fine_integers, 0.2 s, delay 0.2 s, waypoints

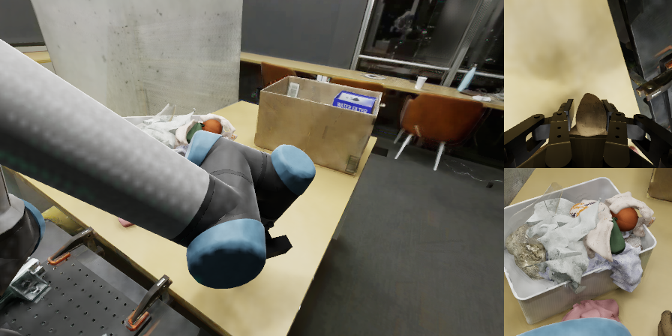R 384 -200 86, -10 39 -91, -87 42 27, 33. Camera 94 -417 549, 73 41 -54, 53 -85 7
38444,-20041,8579,-15203,25417,5986,3301

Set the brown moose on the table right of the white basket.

35866,-23251,5913,-14690,23474,3081,0
